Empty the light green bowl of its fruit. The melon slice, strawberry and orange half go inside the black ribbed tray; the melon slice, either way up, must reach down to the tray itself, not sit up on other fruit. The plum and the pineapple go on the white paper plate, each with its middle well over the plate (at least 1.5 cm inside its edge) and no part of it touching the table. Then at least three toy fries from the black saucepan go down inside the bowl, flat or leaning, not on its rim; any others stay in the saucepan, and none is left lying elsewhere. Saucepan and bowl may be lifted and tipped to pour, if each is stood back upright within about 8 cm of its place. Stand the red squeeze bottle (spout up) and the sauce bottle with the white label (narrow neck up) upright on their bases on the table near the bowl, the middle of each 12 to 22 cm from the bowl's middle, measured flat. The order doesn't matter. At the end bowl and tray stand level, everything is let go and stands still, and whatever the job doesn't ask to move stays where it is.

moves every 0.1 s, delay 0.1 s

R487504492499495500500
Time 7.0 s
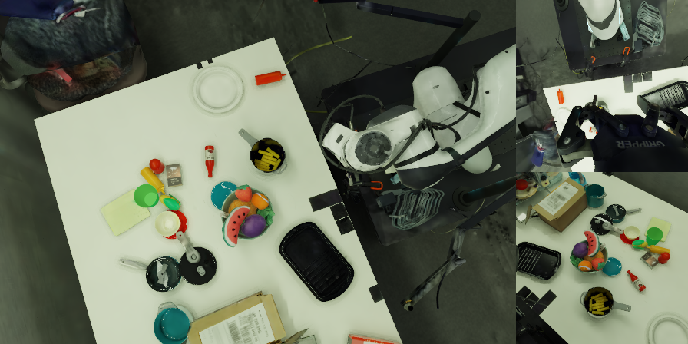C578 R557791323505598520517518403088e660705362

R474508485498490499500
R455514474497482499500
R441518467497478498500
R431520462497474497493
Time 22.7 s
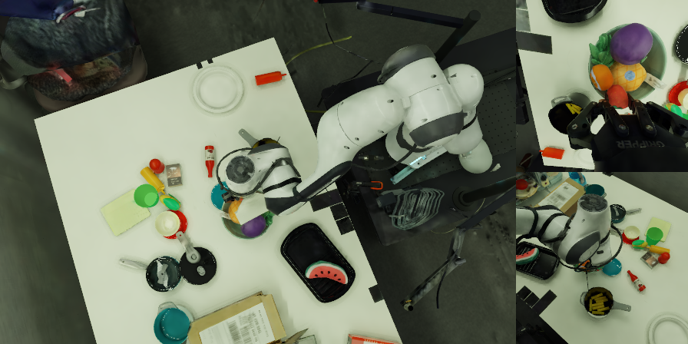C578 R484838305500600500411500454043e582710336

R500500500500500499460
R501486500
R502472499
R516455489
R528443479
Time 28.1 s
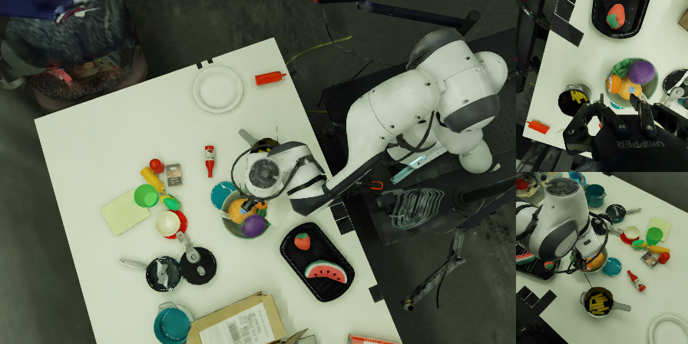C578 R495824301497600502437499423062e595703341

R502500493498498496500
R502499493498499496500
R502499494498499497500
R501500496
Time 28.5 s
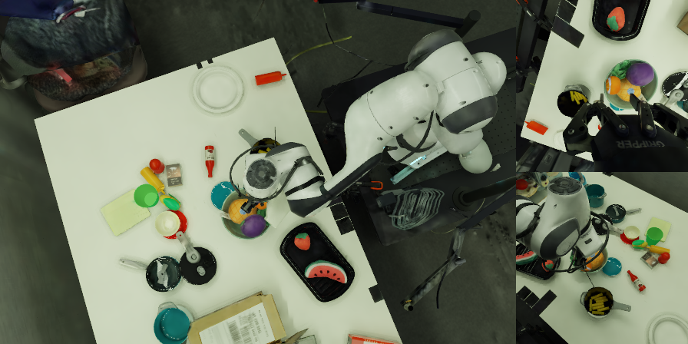C578 R496824300499600501437500422062e594703341

hold
hold
hold
hold
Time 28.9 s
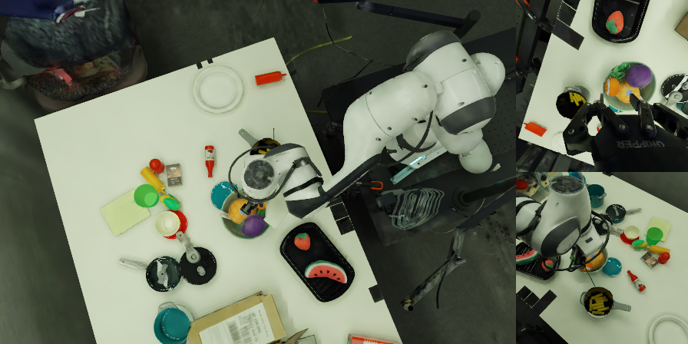C578 R496824300500600500438500422062e594703340

hold
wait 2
R501511500
R501522501500499500500
R502533501500498500500
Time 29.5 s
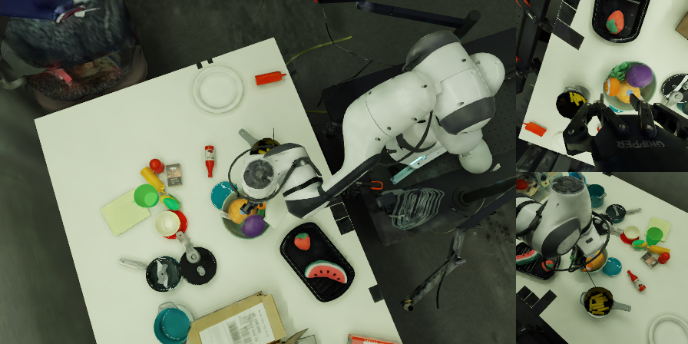C578 R496826300501600500438501422062e593704340

R501540501
R500537500
R499531500
R498519500
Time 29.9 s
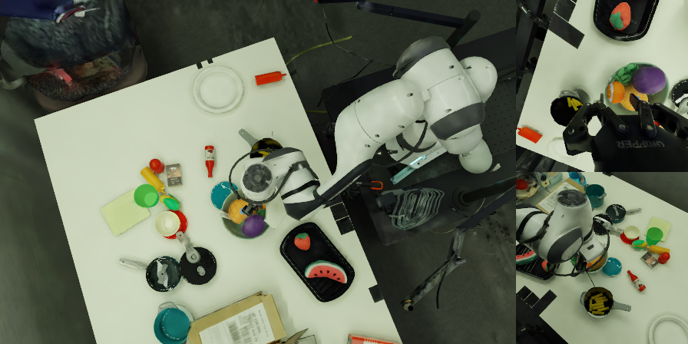C578 R497835300502600501439502421062e589706338

R498509500
R499503500499499503500
R499501499499499503500
hold
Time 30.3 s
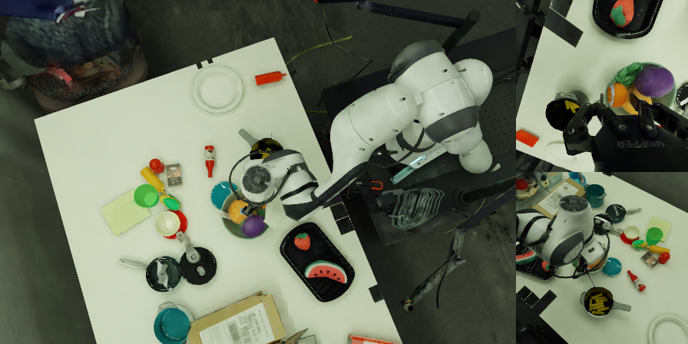C578 R497838300502600501439502421062e587707337

hold
hold
hold
R502499501
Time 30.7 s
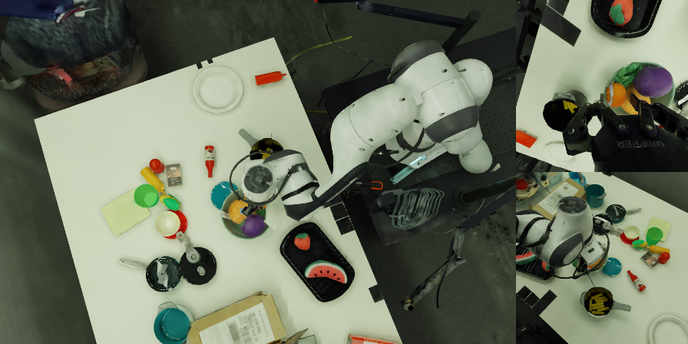C578 R496839300500600500439500420062e587707337

R501498501500500500460
R501497501500500500460
R501496501500500500460
R501497501500500500460
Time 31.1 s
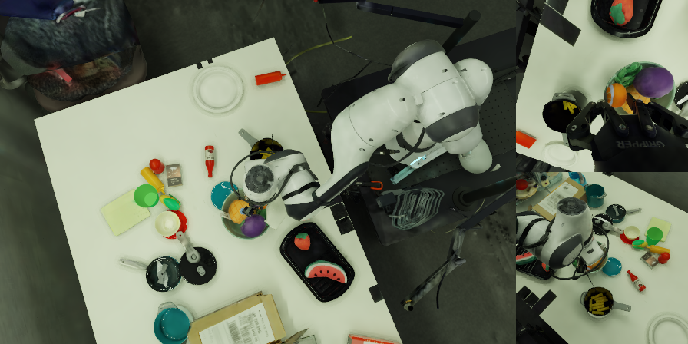C578 R496839300500600500440500420037e587707337

R501498501500500500462
R501499501500500500465
R501500501501500499465
R500501501501500499465
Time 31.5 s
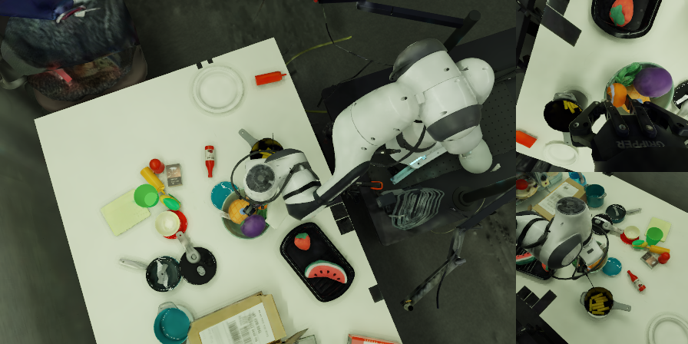C578 R496838300500600500440500420035e588706338

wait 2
R500485500
R501470499
R512450490
R522435480
R542442465
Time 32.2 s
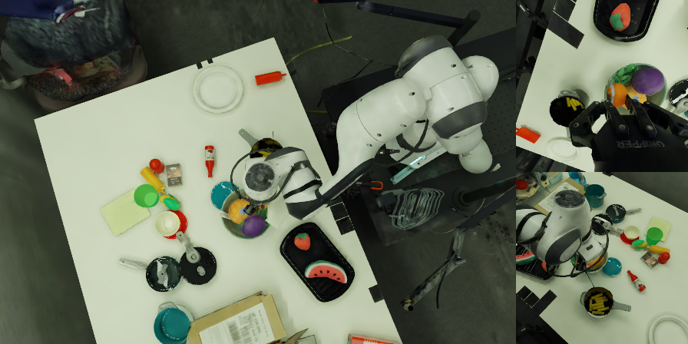C578 R498829298501600500440500420035e593704339

R556455454
R567478448
R571496448
R570513451
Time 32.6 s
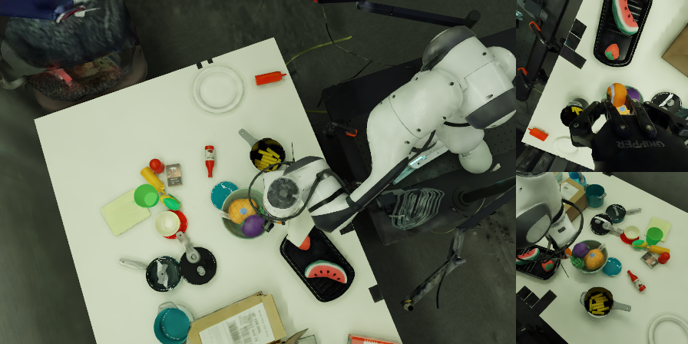C578 R513818284501600499441500419035e603700341

R566523454
R560533455501502503490
R555541456500502503490
R543552463500502503490
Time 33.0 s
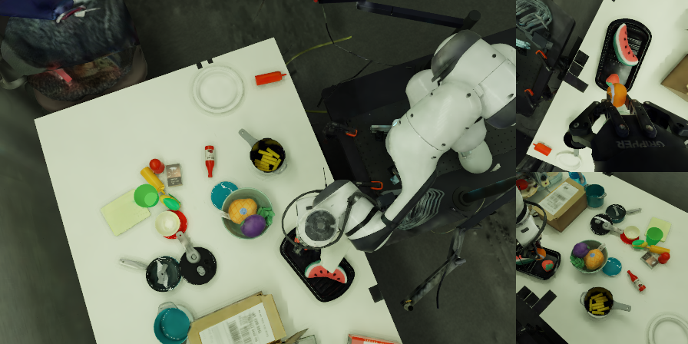C578 R536825268502600501441502419035e608699339

R532561469499502502490
R516567480499502502490
R504569487
R497557492
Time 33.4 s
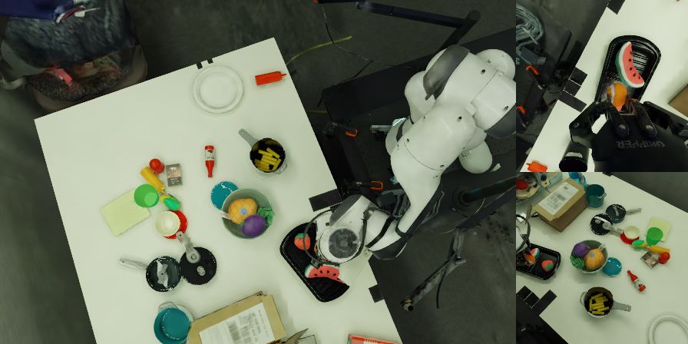C578 R546842262501600500441501419035e603702333

R495545492
R494527493
R493513493
R493505492
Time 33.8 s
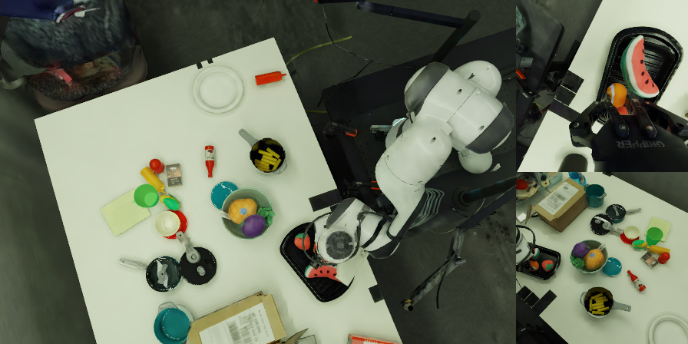C578 R547853262502600501441502419035e597705328

R492502492500502502490
R493502492
R493502493
R495503494
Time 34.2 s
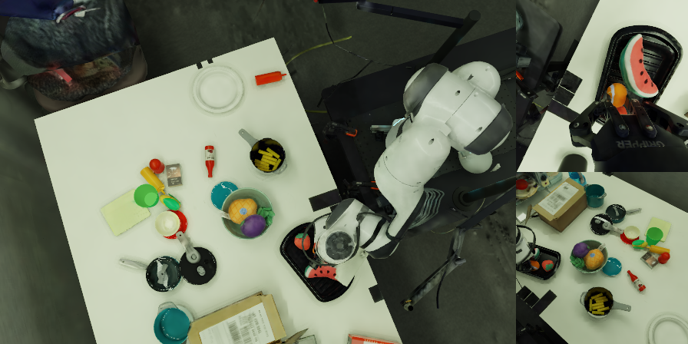C578 R546852261501600500441501420035e596706327

R497503496
R498503497
R499502499
hold
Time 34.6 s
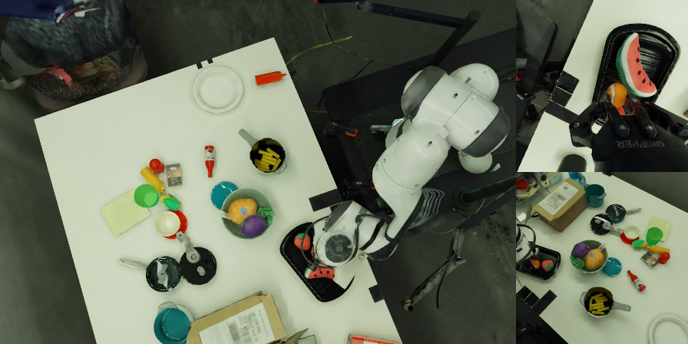C578 R545853260500600501440501420035e595706326

hold
hold
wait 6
R501498501500500500523
R501498501500500500523
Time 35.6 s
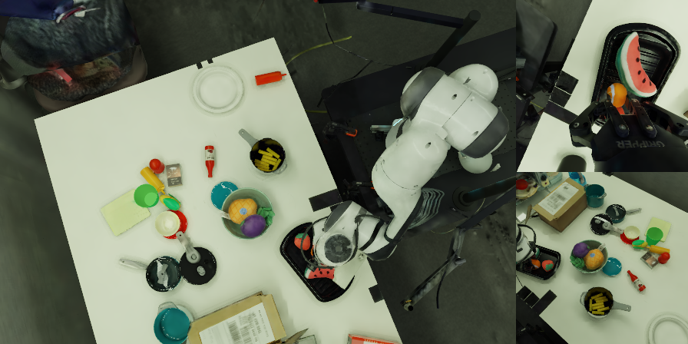C578 R544853260500600501440501420035e595707326

R501498501500500500523
R501498501500500500515
R495487503500499500505
R489475505
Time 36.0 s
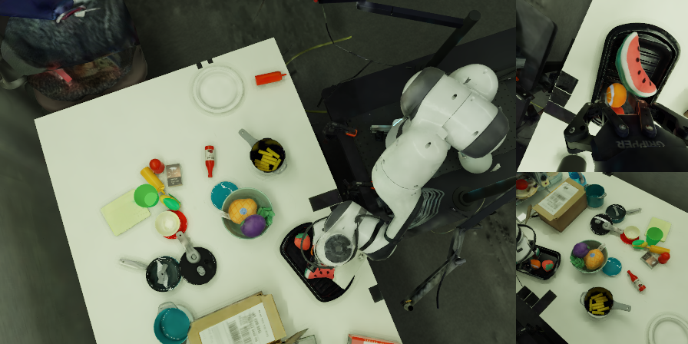C578 R544853260500600500440501420058e595706326

R473463512500489500500
R459454519500480499500
R448457524501469498509
R443463526501463497509
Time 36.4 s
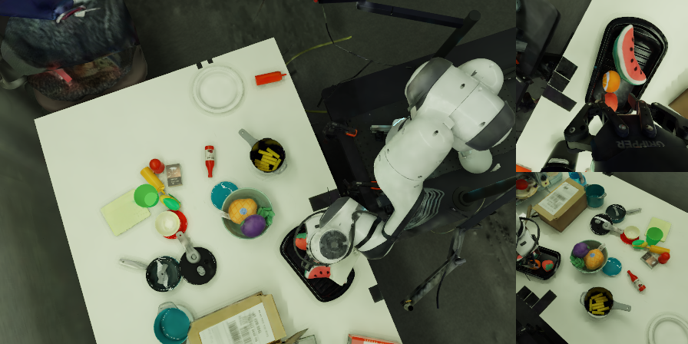C578 R534842263497600500453499412060e597704331

R442470525501458497512
R443475523501455496505
R443477521501454496509
R441478519501453495505
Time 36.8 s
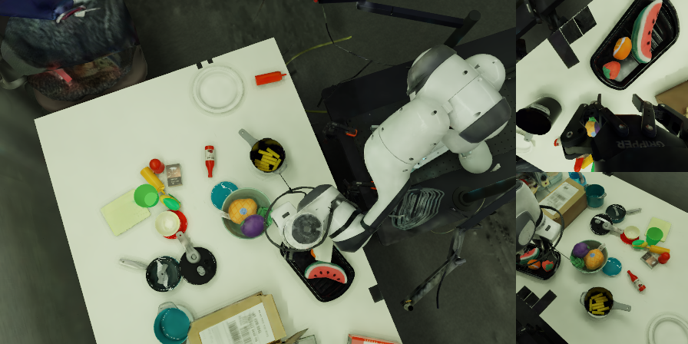C578 R517833271496600501488500401072e596703335

R441481517500453495511
R440483516500454495505
R449487512500460495508
R458491508499467495500
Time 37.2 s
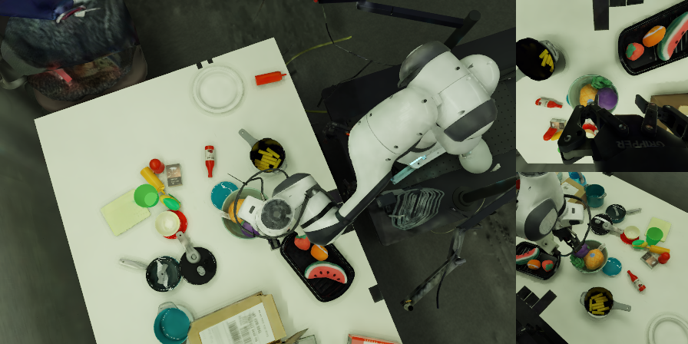C578 R498824280496600501539503408082e591705336

R475497501499478495500
R488502496499487495500
R497505493499493495500
R501506492499496495500
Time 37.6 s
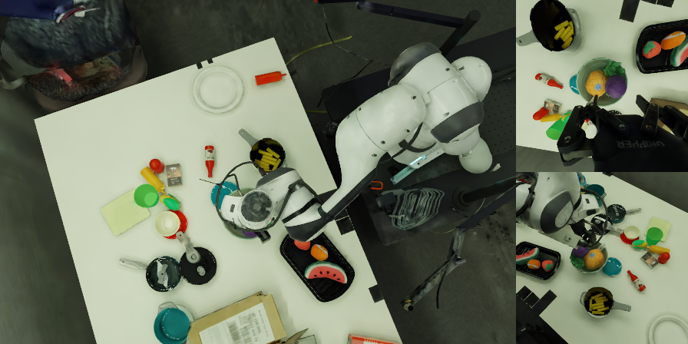C578 R491822282496600502553503415085e587707336

R502505493498498496500
R502504495498498496500
R501504496498499496500
R500503498
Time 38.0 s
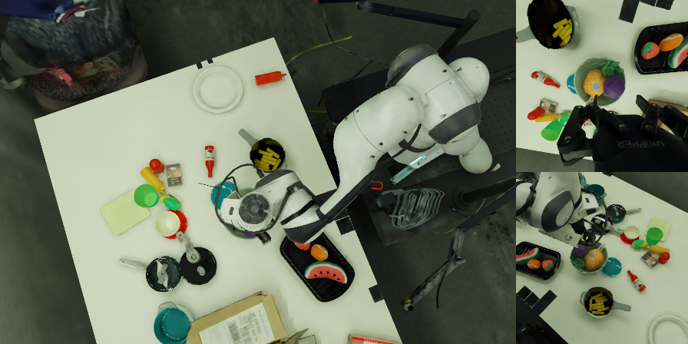C578 R492823280499600501555501417085e586708336

R499502499
hold
hold
hold
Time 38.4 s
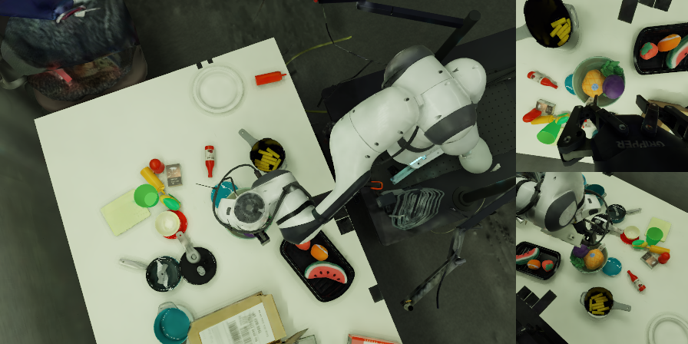C578 R491824280501600500555499417085e584709336

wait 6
R501511501
R501523501
R501537501
R499547500
R497544499
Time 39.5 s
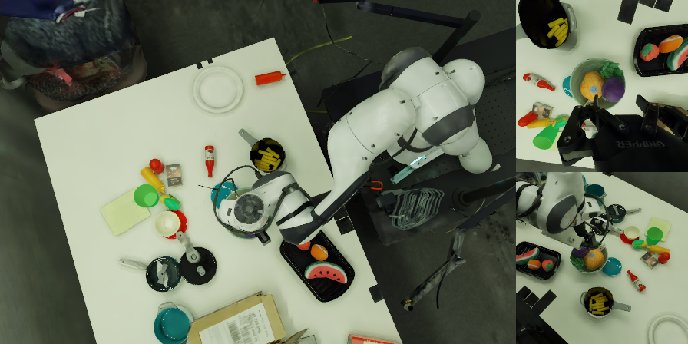C578 R492830280503600500556499417085e582710335

R496537500
R495523501501500503500
R494512501501500504500
R494505502501500504500
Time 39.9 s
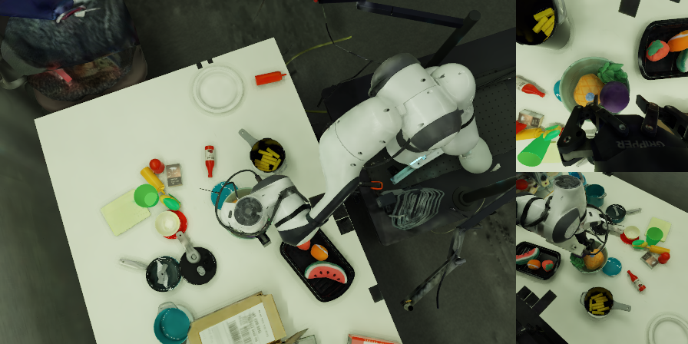C578 R493839279504600499555497417085e579713334

R494503502501500504500
R495503502501500504500
R495503502501500504500
R496503502501500503500
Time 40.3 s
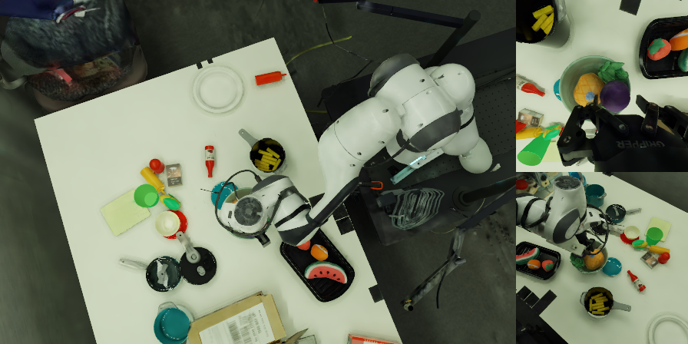C578 R492839279502600499556498417085e578713334

R499503502
R500502501
hold
hold
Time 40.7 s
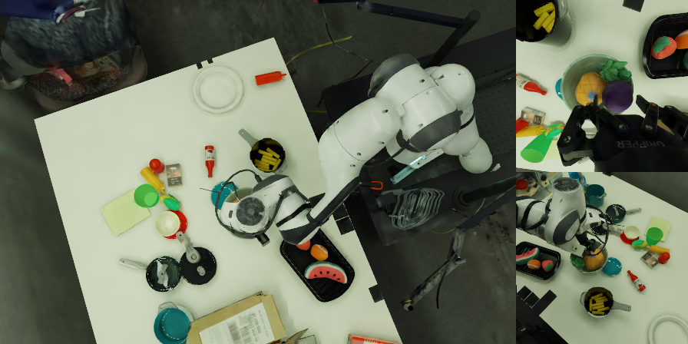C578 R491839280500600500556500417085e579713333

hold
hold
hold
R500499500500500500460
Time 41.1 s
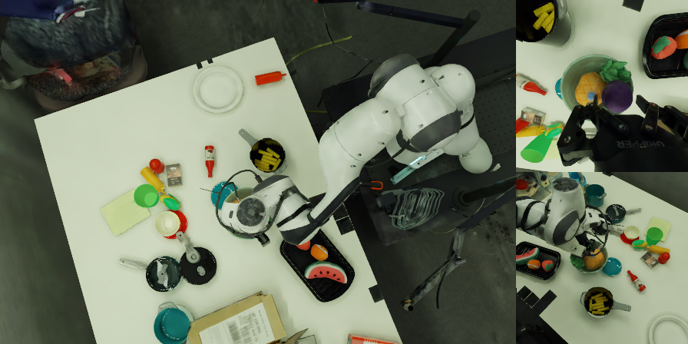C578 R491840280500600500556500417085e579713333

R500499500500500500460
R500499500500500500460
R500499500500500500460
R500499500500500500460
